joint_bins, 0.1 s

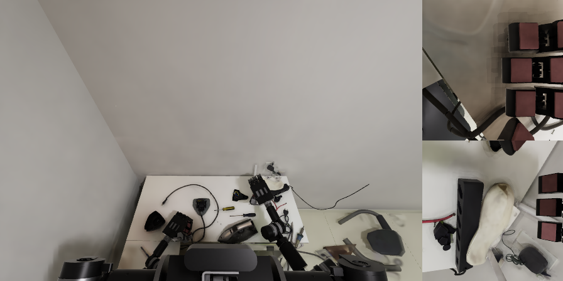R joints 118 -82 -123 -63 -141 14 137, 621 -274 147, 41 72 -57, 89 -45 7, 66, tips -27 91 162, -18 158 184, -23 181 160, -21 200 131. L joints 73 73 149 64 127 -31 5, 386 178 26, 0 -99 -11, -87 -6 49, 7, tips -15 -101 153, -29 -103 125, -38 -123 103, -32 -141 76. Camera -51 12 1410, 68 2 -73, 1 -100 -2

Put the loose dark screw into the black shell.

128 128 128 128 128 128 128 142 128 128 128 128 128 128 128 128 128 128 128 128 126 127 132 128 129 127 125 13 128 128 128 128 128 128 128 128 128 129 128 128
